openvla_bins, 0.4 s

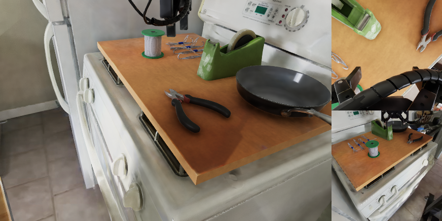R 32 -196 571, 5 87 49, -39 47 -79, 89. Camera 336, 5 -83 -56

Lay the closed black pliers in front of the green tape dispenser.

133 154 102 130 146 146 253
